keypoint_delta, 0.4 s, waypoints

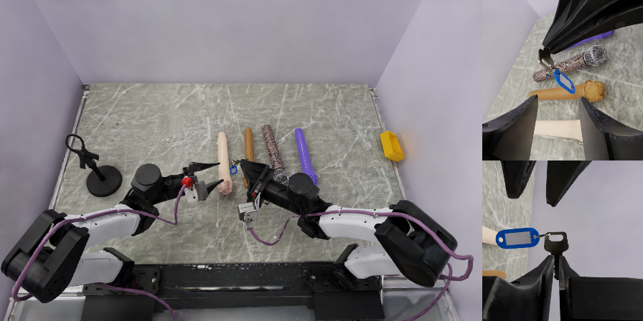R 25 768 443, -88 8 47, -4 -100 9, 7. L -45 784 429, 94 3 34, 27 55 -79, 43. Camera 964, 2 86 51, 100 -3 0

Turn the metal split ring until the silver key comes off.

R499498500500492501500505499 L506495511501489493503506493
